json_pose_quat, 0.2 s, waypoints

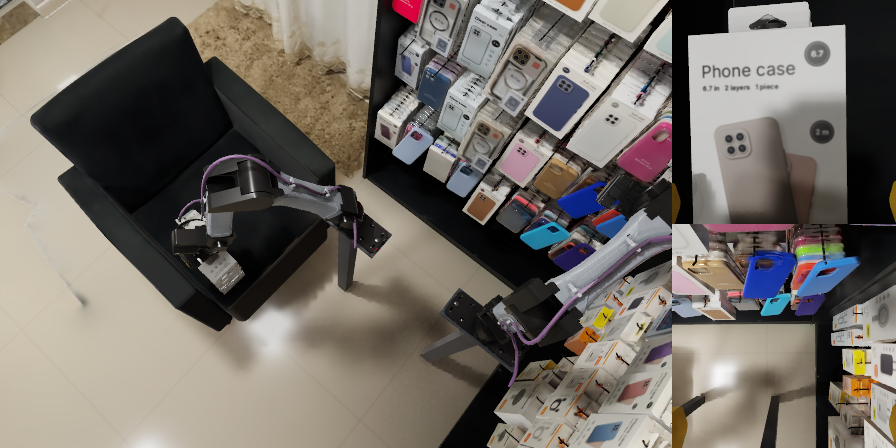R 279 -258 612, 47 -1 -88, 1 -100 2, 93. L -280 496 182, -9 43 -90, 99 -5 -12, 93. Camera -346 -40 1473, 26 22 -94, 65 -76 0
{"right": {"position": [0.279, -0.258, 0.612], "rotation": [0.007, 0.970, 0.007, 0.241], "gripper": 0.093}, "left": {"position": [-0.280, 0.496, 0.182], "rotation": [0.192, -0.716, -0.661, -0.117], "gripper": 0.093}}

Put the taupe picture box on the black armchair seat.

{"left": {"position": [-0.286, 0.497, 0.172], "rotation": [0.200, -0.715, -0.660, -0.117]}}
